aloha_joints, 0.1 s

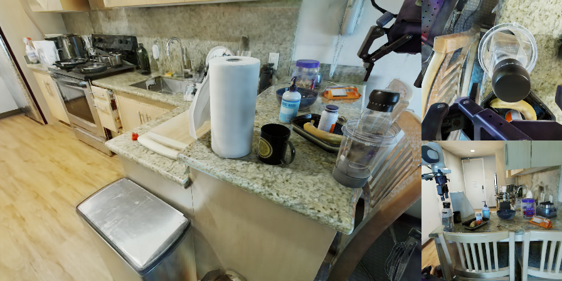R joints 3 -34 2 -132 2 100 63, 381 34 253, 3 2 -100, 87 49 4, 88. Camera 266 594 381, 69 -51 -52, -60 -80 -2
[0.045, -0.598, 0.027, -2.307, 0.029, 1.753, 1.098, 1.00]

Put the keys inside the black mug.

[-0.011, -0.563, -0.032, -2.252, 0.070, 1.714, 1.161, 0.99]
